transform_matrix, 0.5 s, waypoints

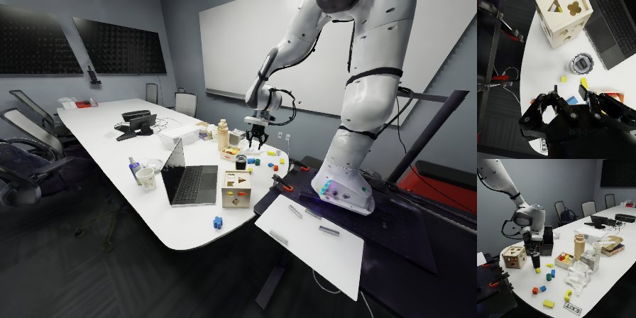R 437 -50 199, -5 25 -97, 97 25 1, 57. Camera 1 611 610, 55 -64 -54, -75 -66 3
matrix: -0.243 0.969 -0.054 0.437 0.935 0.249 0.254 -0.050 0.260 0.012 -0.966 0.199; gripper: 0.057

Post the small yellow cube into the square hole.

matrix: -0.219 0.974 -0.061 0.448 0.941 0.228 0.250 -0.042 0.258 -0.003 -0.966 0.052
